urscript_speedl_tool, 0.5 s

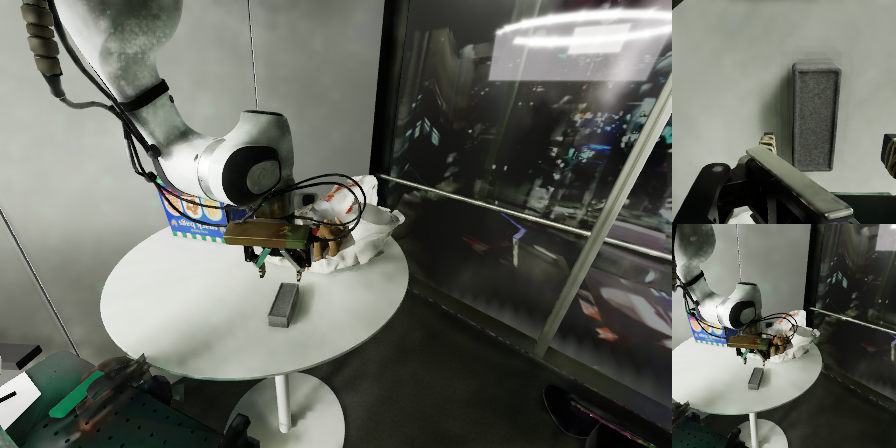R -108 384 507, 1 100 7, -100 0 9, 75. Camera 500, 2 44 90, 100 -4 0

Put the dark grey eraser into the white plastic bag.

speedl(in_tool([0.015, 0.001, 0.021, 0.01, 0.00, -0.01]), a=5)
rq_move(25)
